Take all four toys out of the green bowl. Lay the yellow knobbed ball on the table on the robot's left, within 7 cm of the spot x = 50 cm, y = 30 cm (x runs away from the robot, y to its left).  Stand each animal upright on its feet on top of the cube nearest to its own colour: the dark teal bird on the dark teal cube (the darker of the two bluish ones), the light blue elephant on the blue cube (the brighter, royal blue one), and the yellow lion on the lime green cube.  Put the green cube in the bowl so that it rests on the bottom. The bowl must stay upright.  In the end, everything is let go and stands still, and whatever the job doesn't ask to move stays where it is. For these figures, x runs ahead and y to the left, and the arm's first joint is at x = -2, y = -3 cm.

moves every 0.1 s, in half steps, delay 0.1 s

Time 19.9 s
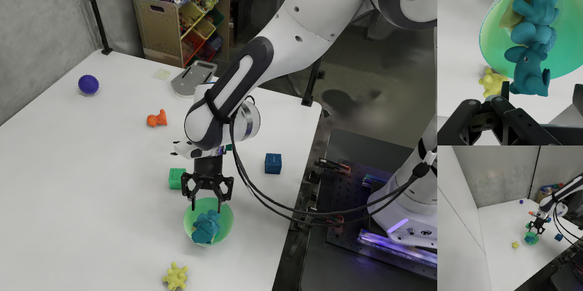C549 R491685351495585448599497485068e571541370

R497502497
hold
R503496497
R503496500
R504496501
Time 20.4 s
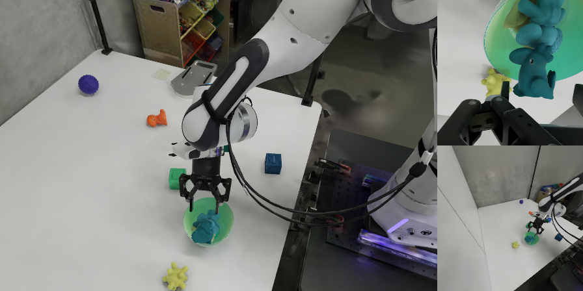C549 R490686350494585447599498486068e570542371

R504496501
R504496501
R504496501
R504496501
R504496501
R504496501
R504498501
R506498502
R506500502
R504500501
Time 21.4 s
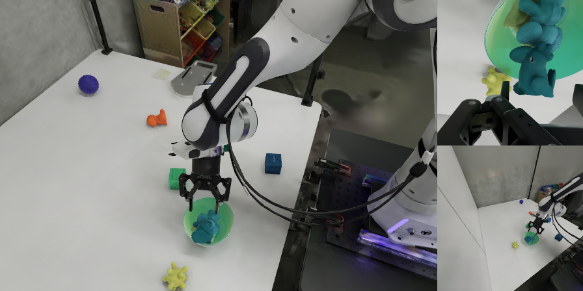C549 R490685350494585447599498486068e570542371

hold
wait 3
R501508496
R501514490
R499528479499498502500
R496542471
